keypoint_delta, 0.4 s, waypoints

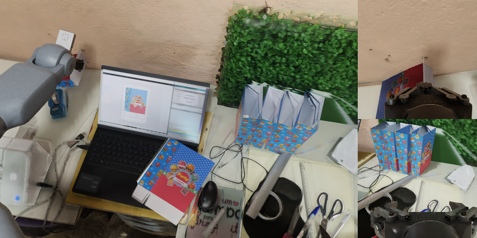R 419 790 132, -6 59 80, 100 -3 9, 103. L -380 820 701, -15 76 63, 94 30 -14, 2. Camera 930, 0 87 49, 100 0 0

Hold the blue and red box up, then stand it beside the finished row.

L483404502511501498519506497
